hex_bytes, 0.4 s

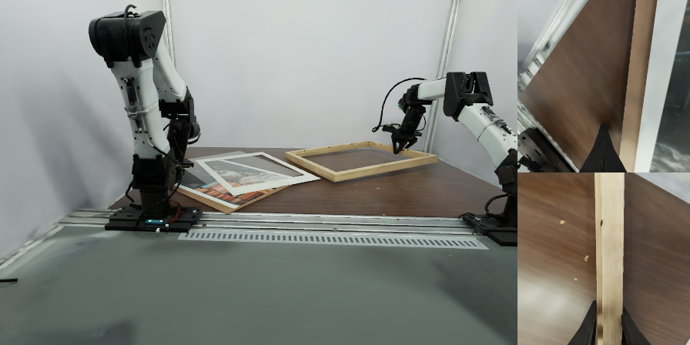R 577 268 1103, -8 95 30, 93 -4 36, 26. L -263 289 735, -27 96 -8, 64 24 73, 0. Camera 303, 0 31 95, 100 0 0

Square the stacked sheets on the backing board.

7C281A8827BE7D97E5DEE8057FB802800800800FFF
